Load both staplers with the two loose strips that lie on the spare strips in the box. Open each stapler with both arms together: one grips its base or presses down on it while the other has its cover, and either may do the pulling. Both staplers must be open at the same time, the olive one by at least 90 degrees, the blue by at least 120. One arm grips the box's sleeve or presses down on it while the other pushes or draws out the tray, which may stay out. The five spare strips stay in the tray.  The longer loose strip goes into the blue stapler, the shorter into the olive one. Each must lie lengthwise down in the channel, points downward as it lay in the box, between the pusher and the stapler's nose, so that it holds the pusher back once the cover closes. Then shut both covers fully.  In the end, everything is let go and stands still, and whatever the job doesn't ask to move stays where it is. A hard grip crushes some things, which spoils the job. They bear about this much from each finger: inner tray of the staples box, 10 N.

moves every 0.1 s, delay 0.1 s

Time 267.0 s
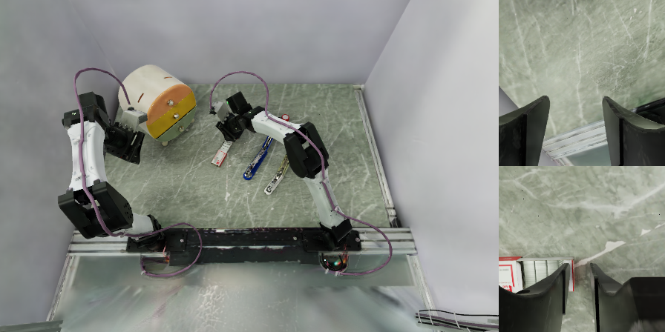C563 R475731404441576528542500591021 L401694359515594530591499459052

R501506497
R501506497
R502506496
R500500500500500500500
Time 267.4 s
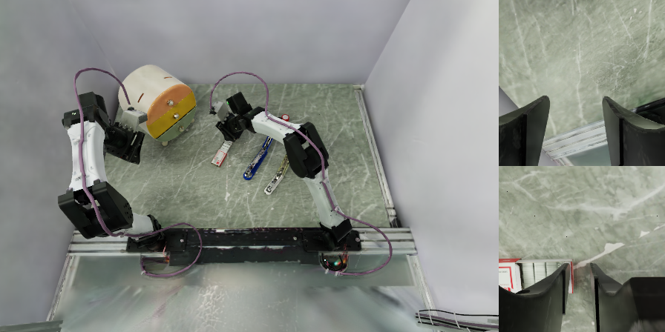C563 R475731405440575528542499591021 L401694359515594530591499459052

hold
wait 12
R500500499500500500494
R500500499500500500494
R500500500500500500494
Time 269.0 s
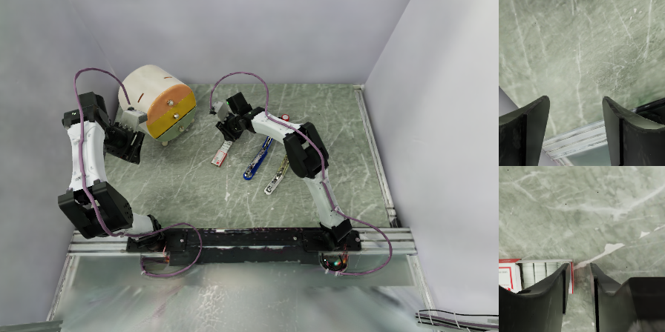C563 R475731404440575528542500591017 L401694359515594530591499459052

hold
hold
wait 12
R500500500500500500495
R500500500500500500495
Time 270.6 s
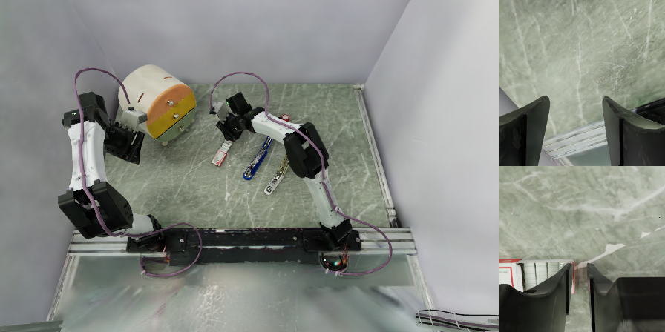C563 R475731404440575528542500591015 L401694359515594530591499459052

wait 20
R500494501501500500500
R499487501502500501500
R499484502503500502500
R498480502503500502500
R499480502503500502500
R499480502503500502500
R499481502503500502500
R498480502503500502500
R498481501503500502500
R499481501503500502500
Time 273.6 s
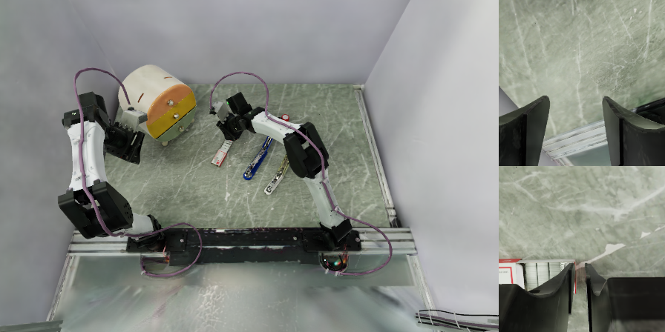C563 R475731404440575528542500591011 L401694359515594530591499459052

R501481499503500502505
R501482496502500502505
R502488493501500502505
R503497491500500501511
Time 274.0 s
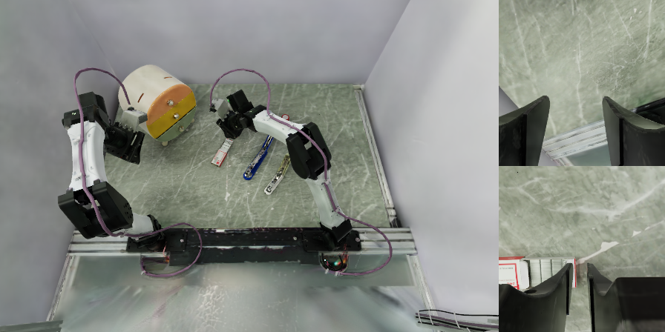C563 R475726405440574531543497590015 L401694359515594530591499459052

R505503489499500500511
R503504490499500500508
R500500495
R497497498
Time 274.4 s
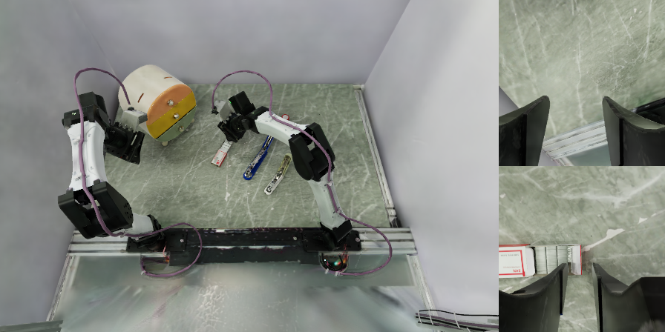C563 R478727401441575529543498590026 L401694359515594530591499459052

R495496500
R495498499
R496499499
R495499499
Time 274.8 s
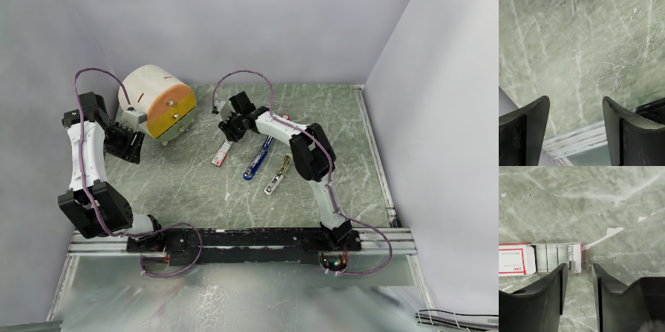C563 R478726402441575530543498590026 L401694359515594530591499459052

R496498499
R495498500
R496498499
R497499498
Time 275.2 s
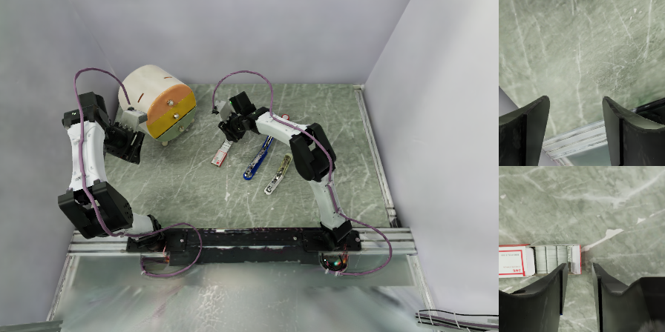C563 R477726402440574531543497590026 L401694359515594530591499459052

R498500498
R499500498
hold
hold
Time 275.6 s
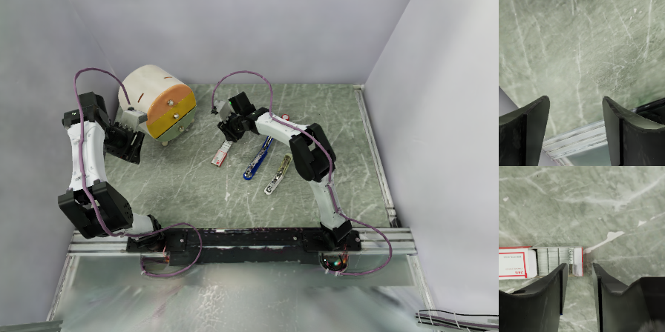C563 R477726401440574531543498590026 L401694359515594530591499459052

hold
R497504500
R495506501499500499500
R493509501
R492511502
R493511504
R495513505498501499500
R496517506498501498500
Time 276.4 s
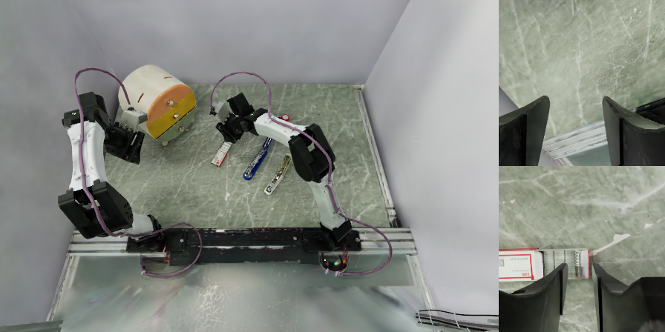C563 R475725400439573530543498590026 L401694359515594530591499459052

R497520506497501498500
R498522505497501497500
R499522504497500497500
R499520504497500497500
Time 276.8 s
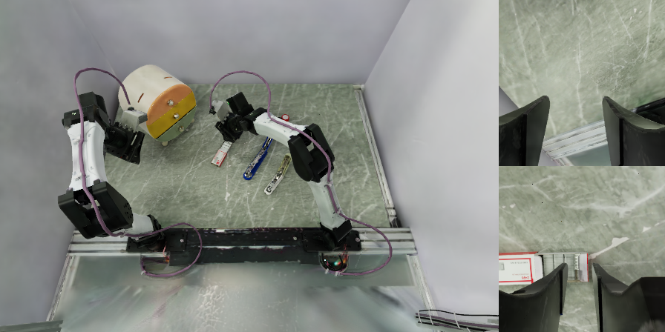C563 R475726401439573530543498590026 L401694359515594530591499459052

R499518504498500497500
R499518503498500497500
R501519501497500497500
R502515499497500497500
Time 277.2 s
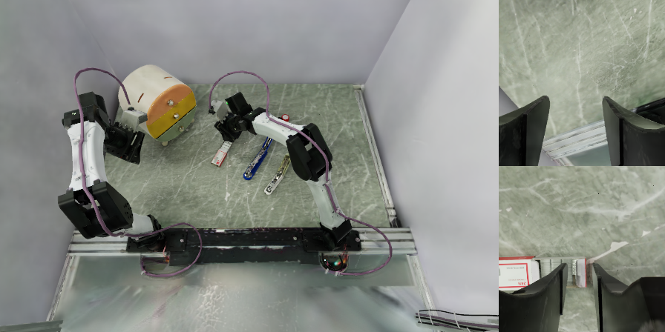C563 R474729402440574530543499590026 L401694359515594530591499459052

R502506500
R501498501
R500495501
R500496501
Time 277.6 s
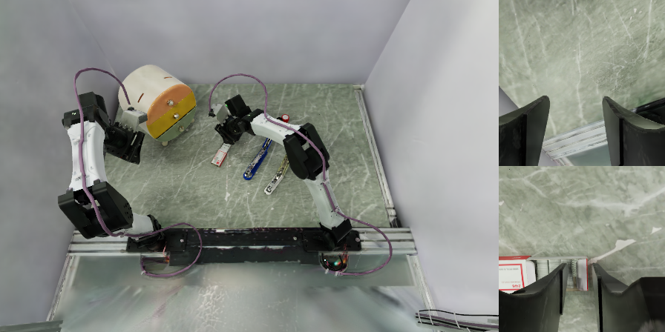C563 R474731402441576528543500590026 L401694359515594530591499459052

R501497501
R501497501
R501497501
R501497501
R501497501
R500497501
R501497501
R501497501
R500497501
R500497501
R500497501
R500497501
R500497501
R500497501
R500498500
R500499500
hold
R500500500
R500501500
R501502500
R501503500
R501503500
R500504499500500500500
R500505499
R501506499
R501506499
R501507499499500499500
R501508499
R501509499
R501509499
R501509499
R501509499
R501509499
R501509499
R501509499
R501509499
R501509499
R501509499
R501509499
R501508498
R501507498
R501505498
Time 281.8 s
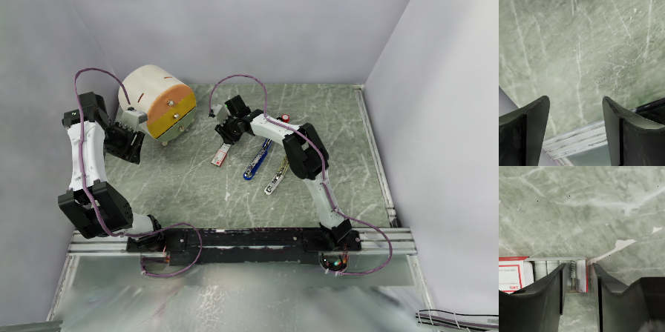C563 R474733402442576528543500590026 L401694359515594530591499459052

R501503499
R501503498
R500500500500500500500
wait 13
R500500500500500500495
R500500500500500500495
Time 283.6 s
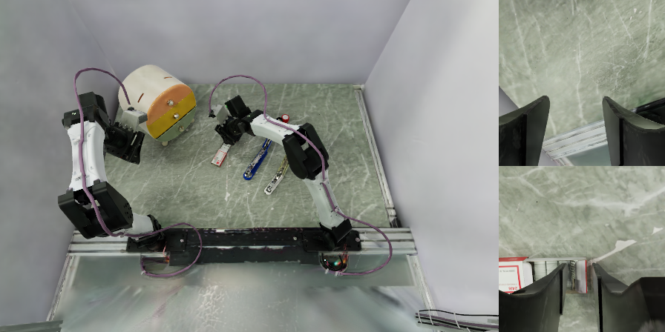C563 R474733402441576528543500590025 L401694359515594530591499459052

R500500500500500500495
hold
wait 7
R500500500500500500495
R500500500500500500495
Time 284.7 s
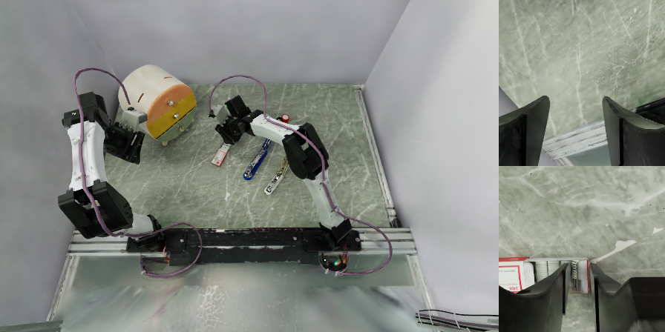C563 R474733402441576528543500590020 L401694359515594530591499459052

R500500500500500500495
hold
hold
hold
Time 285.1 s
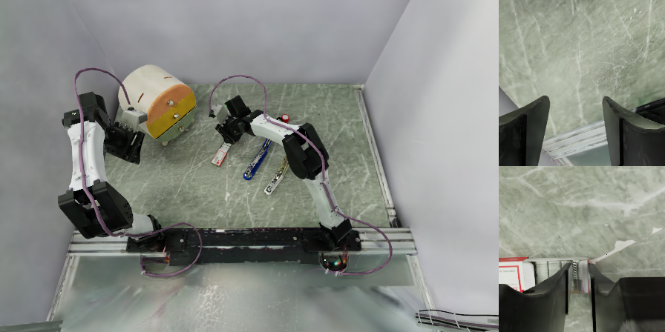C563 R474733402442576528543500590016 L401694359515594530591499459052

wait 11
R500500499500500500495
R500500499500500500495
hold
R500500499500500500508
hold
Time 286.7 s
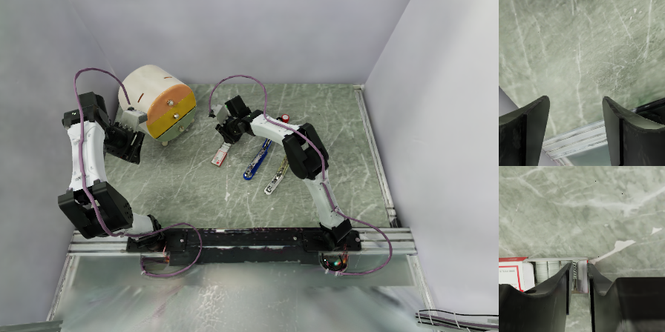C563 R474733402442576528543500590015 L401694359515594530591499459052

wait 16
R501500499498500500500
R501500499496500501500
R501500500494500502500
R500499499492500503500
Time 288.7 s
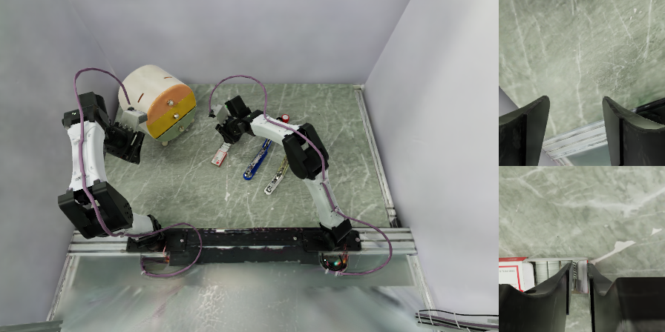C563 R474733402441576528543500590015 L401694359515594530591499459052

R499499498490500504500
R499499499489500504500
R500499500488500504500
R499499499488500504500
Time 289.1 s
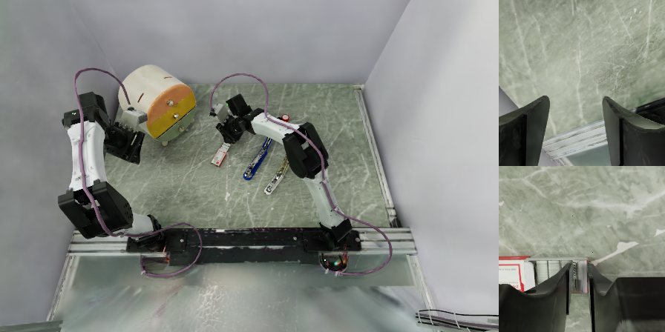C563 R474732402439575523542507591015 L401694359515594530591499459052

R499499499489501504500
R499499499489501504500
R499499499491501503500
R499499499493501502500
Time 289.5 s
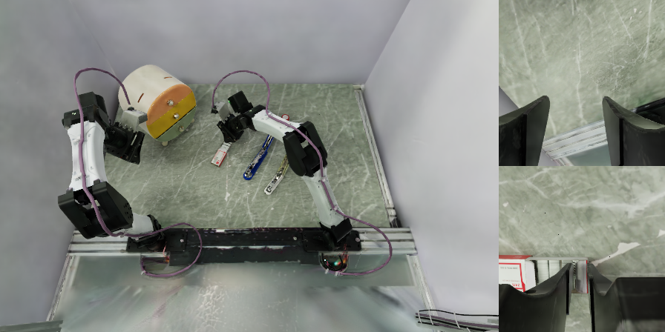C563 R474732402436575518542514590015 L401694359515594530591499459052

R500499499495501502500
R500499499496501501500
R500499499496501501500
R500499500497501501500
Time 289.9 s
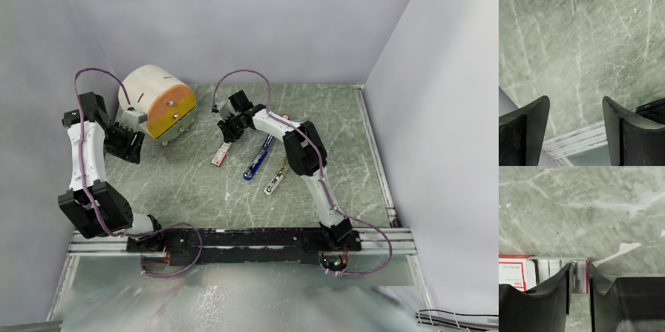C563 R474732402435575516542517589015 L401694359515594530591499459052

hold
hold
hold
hold
